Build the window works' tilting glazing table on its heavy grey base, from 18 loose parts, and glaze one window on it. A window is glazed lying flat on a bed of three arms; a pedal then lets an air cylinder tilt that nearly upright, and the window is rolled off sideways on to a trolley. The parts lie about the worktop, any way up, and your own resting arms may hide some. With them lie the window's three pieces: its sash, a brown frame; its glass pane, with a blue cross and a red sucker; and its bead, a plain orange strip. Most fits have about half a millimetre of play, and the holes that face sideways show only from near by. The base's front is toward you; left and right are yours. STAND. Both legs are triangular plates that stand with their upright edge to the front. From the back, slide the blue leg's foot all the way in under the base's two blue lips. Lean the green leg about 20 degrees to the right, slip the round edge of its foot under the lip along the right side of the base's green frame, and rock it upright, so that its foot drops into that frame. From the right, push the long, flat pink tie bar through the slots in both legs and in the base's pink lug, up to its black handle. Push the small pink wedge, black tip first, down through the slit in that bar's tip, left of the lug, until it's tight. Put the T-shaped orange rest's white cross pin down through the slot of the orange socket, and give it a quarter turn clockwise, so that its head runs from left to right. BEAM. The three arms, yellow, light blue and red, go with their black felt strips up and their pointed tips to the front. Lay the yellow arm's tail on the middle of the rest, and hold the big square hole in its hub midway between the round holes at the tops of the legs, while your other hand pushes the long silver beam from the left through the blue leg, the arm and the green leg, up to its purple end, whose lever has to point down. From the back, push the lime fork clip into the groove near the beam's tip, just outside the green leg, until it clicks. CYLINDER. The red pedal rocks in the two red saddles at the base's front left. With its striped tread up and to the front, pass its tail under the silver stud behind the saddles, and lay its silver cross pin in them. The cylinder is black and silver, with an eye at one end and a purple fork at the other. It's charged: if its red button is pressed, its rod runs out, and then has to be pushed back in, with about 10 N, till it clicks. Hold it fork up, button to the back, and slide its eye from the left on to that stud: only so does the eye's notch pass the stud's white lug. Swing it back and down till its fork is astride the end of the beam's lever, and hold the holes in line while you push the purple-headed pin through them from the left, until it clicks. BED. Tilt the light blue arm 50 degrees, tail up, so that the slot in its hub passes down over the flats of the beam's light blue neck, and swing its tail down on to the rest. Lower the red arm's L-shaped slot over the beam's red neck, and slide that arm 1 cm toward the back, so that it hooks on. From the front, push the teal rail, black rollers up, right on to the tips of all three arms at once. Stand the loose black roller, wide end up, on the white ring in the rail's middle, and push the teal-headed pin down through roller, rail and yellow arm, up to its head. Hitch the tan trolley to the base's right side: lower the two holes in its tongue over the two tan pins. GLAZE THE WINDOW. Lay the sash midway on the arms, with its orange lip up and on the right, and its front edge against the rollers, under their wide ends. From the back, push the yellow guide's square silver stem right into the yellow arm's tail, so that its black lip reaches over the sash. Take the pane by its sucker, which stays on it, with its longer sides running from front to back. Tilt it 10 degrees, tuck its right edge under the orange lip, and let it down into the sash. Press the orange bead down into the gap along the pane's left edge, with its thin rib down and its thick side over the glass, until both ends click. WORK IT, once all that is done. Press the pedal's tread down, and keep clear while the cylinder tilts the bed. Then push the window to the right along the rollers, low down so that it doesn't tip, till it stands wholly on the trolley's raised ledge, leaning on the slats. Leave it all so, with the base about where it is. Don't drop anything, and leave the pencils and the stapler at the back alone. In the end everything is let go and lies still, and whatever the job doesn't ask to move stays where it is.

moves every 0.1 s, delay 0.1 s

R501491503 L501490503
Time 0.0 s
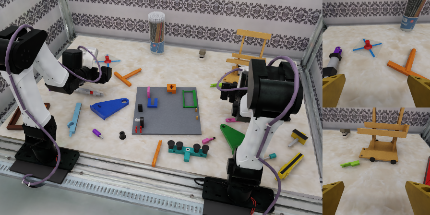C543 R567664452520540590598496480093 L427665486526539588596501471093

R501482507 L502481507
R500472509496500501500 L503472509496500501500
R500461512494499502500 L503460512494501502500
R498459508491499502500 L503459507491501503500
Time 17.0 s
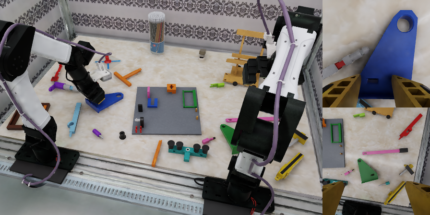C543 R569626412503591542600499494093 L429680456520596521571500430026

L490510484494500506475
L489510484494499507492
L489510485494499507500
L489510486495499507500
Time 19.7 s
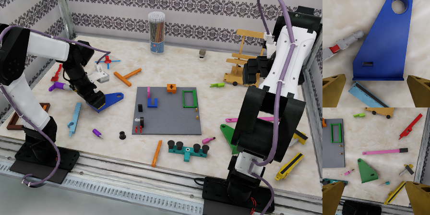C543 R569626412503591542600499494093 L426677450516598514571498430092

L499484499
L499486499
L499486500
L500486501503500501500
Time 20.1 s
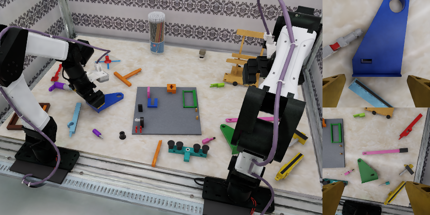C543 R569626412503591542600499494093 L426676449516598513571498430092

L500485501503500501500
L500487502
L499492501
L499498499
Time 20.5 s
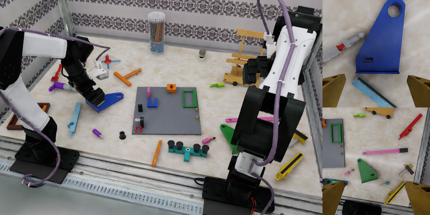C543 R569626412503591542600499494093 L426673450515598516571501429092

hold
hold
hold
hold
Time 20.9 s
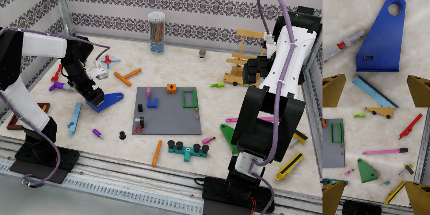C543 R569626412503591542600499494093 L426673449514598515571501430092

L502505502
L502509502
L502510503
L502514502
L502516502
L502519501
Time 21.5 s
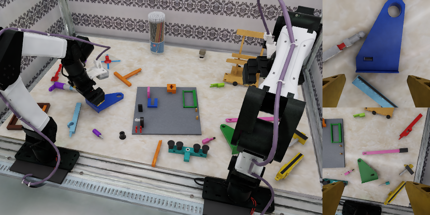C543 R569626412503591542600499494093 L426673450515598516571501430092

L502521500
L501522500
L501519500
L500516499
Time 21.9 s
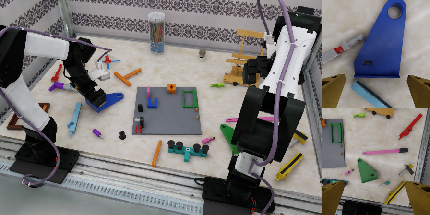C543 R569626412503591542600499494093 L427675450515598516571501430092

L499514499
L499514498
L498514497
L498514497
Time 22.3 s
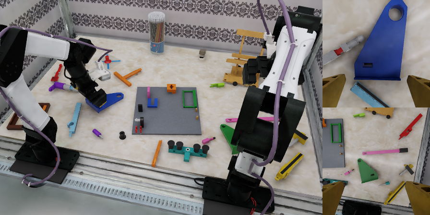C543 R569626412503591542600499494093 L427676451515597517571501430092

L498511497
L500506500
L500502501
hold
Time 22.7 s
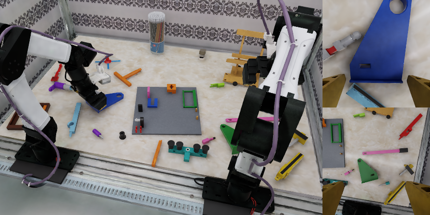C543 R569626412503591542600499494093 L427679450515598515571500430092

hold
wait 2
L500503500
L501505500
L501507501
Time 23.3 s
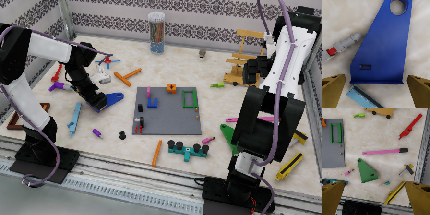C543 R569626412503591542600499494093 L427679450514598515571500430092

L502508502
L502507503
L503507503
L502504503
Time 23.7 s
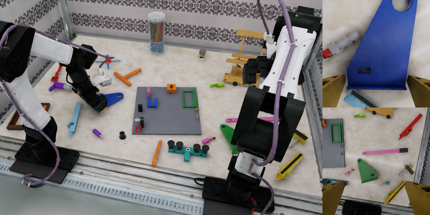C543 R569626412503591542600499494093 L427682450514598514571500430092

L502502502
L502500502
hold
hold
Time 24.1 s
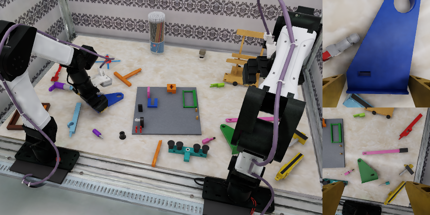C543 R569626412503591542600499494093 L427683451514598515571500430092

L501500500500500500460
L501500500500500500460
L501500500500500500460
L501500500500500500460
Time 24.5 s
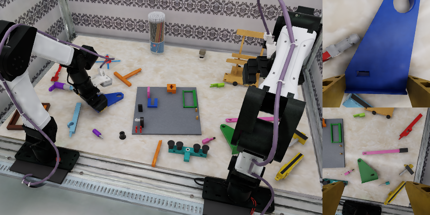C543 R569626412503591542600499494093 L428683451514598515571500430085

L500500500500500500460
hold
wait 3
R495500510501502500460 L500490500
R490500520502503501460 L500480499
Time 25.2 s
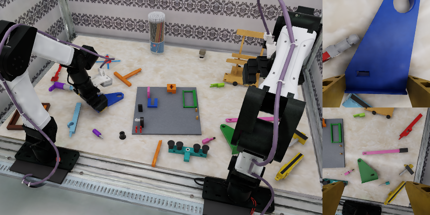C543 R569626412504591542600498494074 L428683451514598515571500430085

R484498532505507502468 L500475500
R484495541509512503488 L501470501
R485491545512515503494 L502468503503501499490
R483489545514517504500 L506473505503502497490
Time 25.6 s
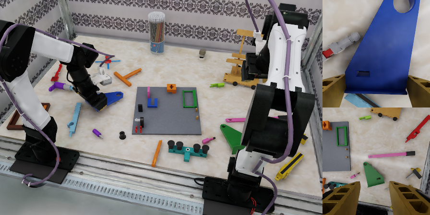C543 R561627420502591542600502492042 L427679450513598514571500430085

R480488545515517505500 L509478506503503495490
R477486545515516506500 L513481506503503494490
R485488537513514505500 L512482506503503494490
R481488534512512506500 L521480509503505490490
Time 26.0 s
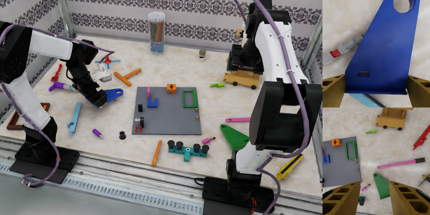C543 R552627429502588548598508483042 L428677451514598515571500430085

R476486534513511507500 L528479511504507486490
R467485536514510508500 L535478513504509483490
R476485531513509506500 L530481510504508486490
R475484529513509507500 L534479514505509484490
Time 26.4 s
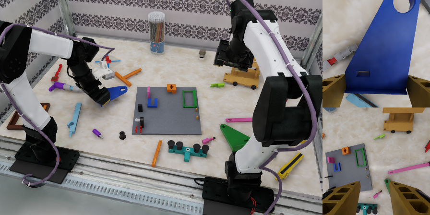C543 R544627435500585552597514479042 L432675452522597514569495428085

R471483528513509508500 L538478517506510483490
R462483529513508510500 L543475519507512480490
R472484526512508508500 L537477517507510483490
R472482525512508509500 L537475516507511482490
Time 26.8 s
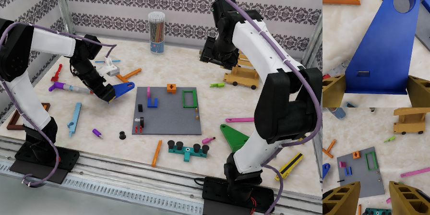C543 R532627439496583556595522476042 L441673454534593513563488423085

R467480523513508510500 L540473516507512481490
R458479523513506512500 L544470518507513479490
R468480521512506510500 L537473515507511482490
R469480520511506510500 L540470514508513481490
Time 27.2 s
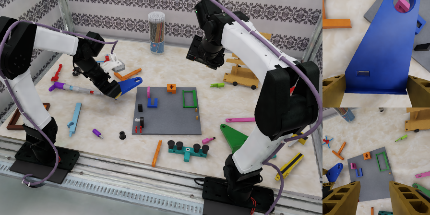C543 R521627441491580559592529474042 L448670456546588512555482419085

R465479518512506511500 L544467513508515479490
R464479516511504510500 L543466514508514479490
R464479515511504511500 L547462513509516476490
R466479515510505511500 L549458511510518474490
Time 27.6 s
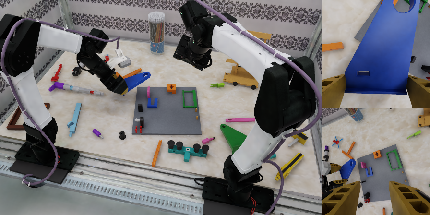C543 R511626442487578562590536474042 L457666458558581509546478414085

R474479514510505510500 L541462510509515478490
R476478514510505510500 L542459508509517477490
R477478513510505510500 L543456507510518475490
R476479512509504509500 L547452504510520473490
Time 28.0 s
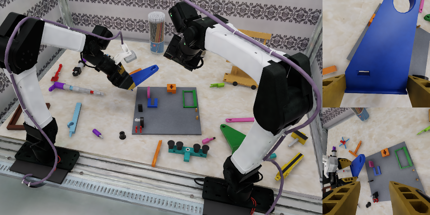C543 R504626442483575564587542474042 L466661460570571505532474409085

R476481511508503509500 L548450501511522471490
R480481512508504508500 L545448499511522471490
R483480512508504508500 L542449498511522472490
R486479512508503507500 L531456499510518477490
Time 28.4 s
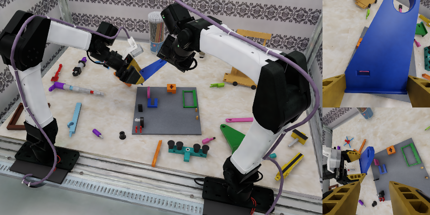C543 R499626441481575564585545473042 L477654459583556495512474404085

R490479512508503506500 L528458498509517479490
R492480513508503505500 L524460497509516480490
R493480512508503505500 L521463497508514483490
R493481512508502504500 L519465496508513483490
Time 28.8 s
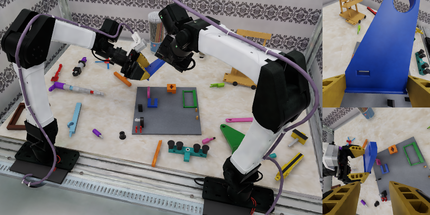C543 R498626441480574564584546473042 L483649459588546488500476403085

R493481512508502504500 L517466496508512484490
R493483510507502504500 L515469497508511485490
R496489507504501503500 L515469498507511486490
R498495504 L514469498507511486490
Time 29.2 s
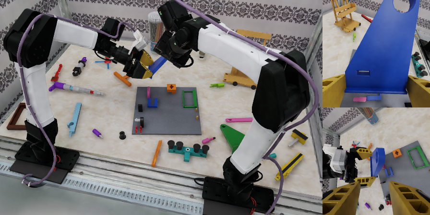C543 R497621444479570569583550474042 L485647458590541485494478403085

L512470498507510487490
L511472497507510488490
L511472497507510488490
L511472497507510488490
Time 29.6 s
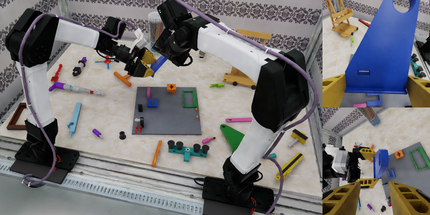C543 R496621444479569570582551475042 L487644457591537481488479403085

L510473497507509488490
L508475497507508489490
L507476498506507490490
L506478499506507491490
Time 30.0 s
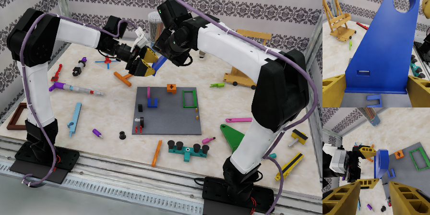C543 R496621444479568570582551475042 L488643457591535479485481403085

L506479499505506491490
L506479499505506491490
L505482498505505493490
L503487498503504495490
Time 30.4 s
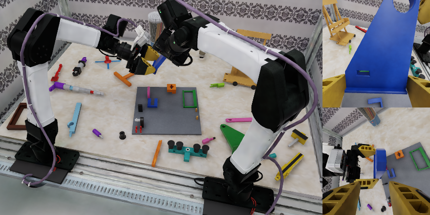C543 R496621444479568570582551475042 L489640457592531477481485403085

L501492498502502497490
L500497499
hold
hold
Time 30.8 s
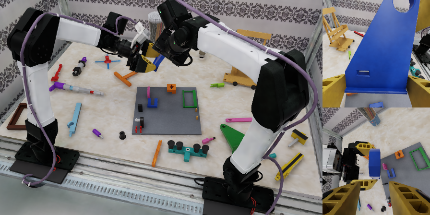C543 R496620444479568570582551475042 L490637457593528475478487403085

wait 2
R499505504500500499500
R499509510501501498500
R499509510
R498508512
R499506513503500499500
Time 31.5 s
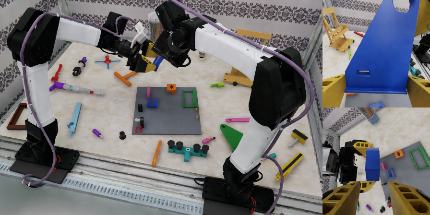C543 R495623446479570568583550474042 L490637457593528475478487403085

R500506513503500499500
R500507513
R499508511
R499508509
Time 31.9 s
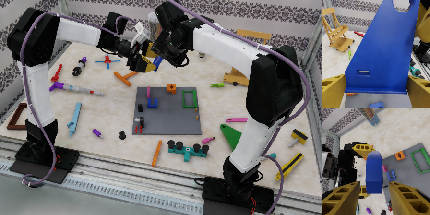C543 R495624448480569569582550474042 L490637457593528475478487403085

R499509509
R500510509
R500510508
R501509505
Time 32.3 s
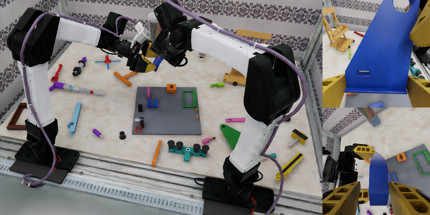C543 R494625451480568570582551474042 L490638457593528476479487403085

R501508503
R501507502
R501507502
R502508502
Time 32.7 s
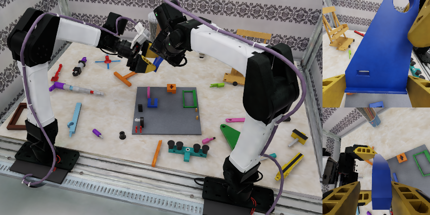C543 R494625451480568570582551475042 L490638457593529476479487403085

R502508502
R502507501
R500502501
hold
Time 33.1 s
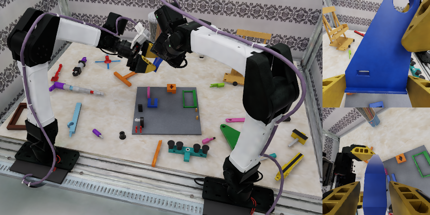C543 R495627451480568570583550475042 L490638457593529476479487403085

hold
R500501499499500500460
R500501499499500500460
R500501499499500500481
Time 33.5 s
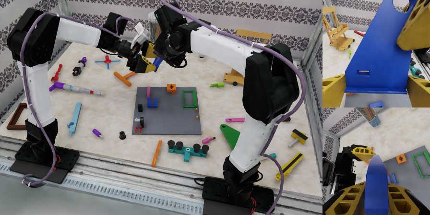C543 R495627452480568570583550475012 L490638457593529476479487403085

R500501499500500500489
R500501499500500500489
R500501499500500500489
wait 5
L500498500
L500498500
L500498500
L500498500
L500498500
L500498500
L500498500
L500498500
L500498500500500500514
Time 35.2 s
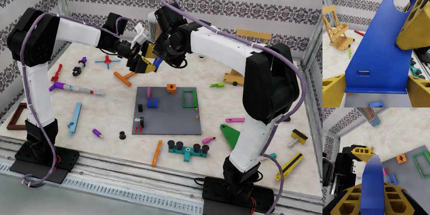C543 R494627452480568570583550475012 L490638457593529476479487403085

L501499501500500500509
L501499501500500500508
R500495501 L501503501
R499493502 L501507502
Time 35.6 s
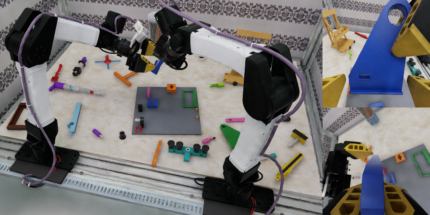C543 R495629451480569569583549475012 L490636456593528477479489403092

R499493502 L501508502
R499493502 L492505505
R499493502 L483502508
R499493502 L476501507
R499493502 L470500507498500502500
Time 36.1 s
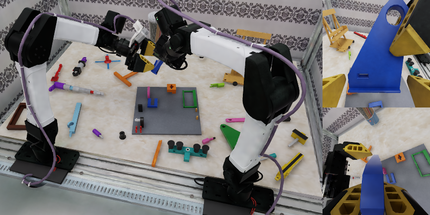C543 R495629451480569570583550475012 L487636457593528476479488403092

R500489500501499498490 L473499505498500502500
R500487497501498495490 L477499504497500502500
R499498503502496487490 L480501505497497505500
R497512508502493480490 L480503507496494507500
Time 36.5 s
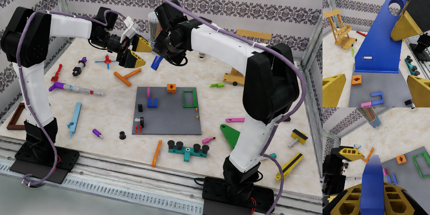C543 R495624452480567571583550476012 L481634459593529477480487403092

R493532514502491474490 L475503512496488512500
R491543518502490472490 L470505517496483516500
R489543520504490474490 L467507518495481518500
R488540522506490478490 L467510516493481518500
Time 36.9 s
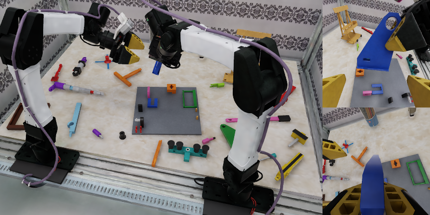C543 R492635456492571570595526484012 L473631462592537488493485401092

R488536521507491482490 L470513513492482517500
R489541518505493484490 L467513512491482517500
R489545515504494485490 L464512511491481518500
R491541511503495488490 L467511510492483516500
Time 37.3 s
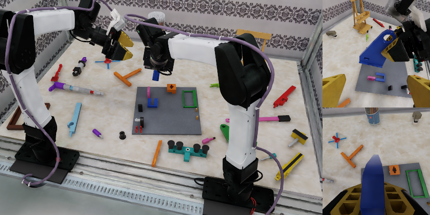C543 R489645461497570572599511493012 L465631465588548501511481402092

R493540509502495490490 L463509508492481516500
R494538508502496491490 L459509506492480517500
R495536508502497492490 L453508505491477518500
R496537507501498493490 L450507503491476518500
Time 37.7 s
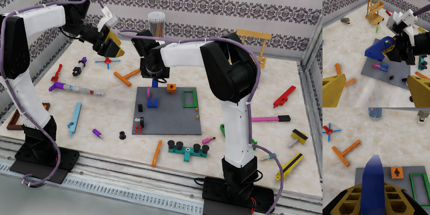C543 R487655464501570572600503496012 L455629466580559514530481407092

R496532502501498495490 L449508500490476519500
R496528499501499497490 L448508497490476519500
R496523496 L447509494489476519500
R495521495 L446509491489476518500
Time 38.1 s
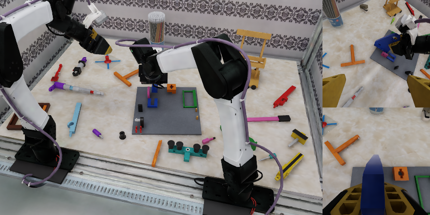C543 R486661465502570571600500498012 L443627465568568525550482415092

R497519495 L445508488489475518500
R500517496 L445507485489475518500
R501515497 L459508489491482514500
R502514497 L460508487491483514500
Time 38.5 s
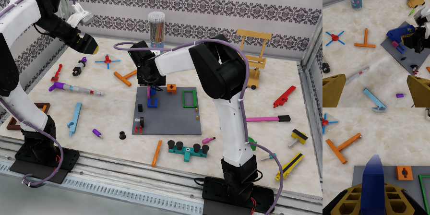C543 R484663465501569572600500499012 L428626461550579536571486430092

R502515497 L458508485491482514500
R502515497 L456505483491480514500
R502513497 L458502482493481513500
R500507498 L469503487494486511500
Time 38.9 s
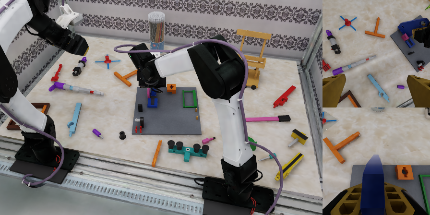C543 R485666464502570572600499498012 L419625457537584540581491443092

L472506488493488510500
L474507490493489509500
L476507492494490508500
L478505492495490508500
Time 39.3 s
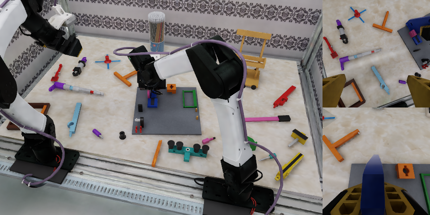C543 R485666464502569572600499498012 L414624453529586541586494450092

L480505493495491507500
L481505494494492507500
L481506494494492506500
L482505494495492506500
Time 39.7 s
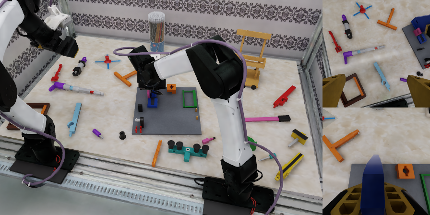C543 R485666464502569572600499498012 L411624451525587542589496454092

L484505495495493506500
L484505495495494506500
L484506495495494506500
L485506497495494505500
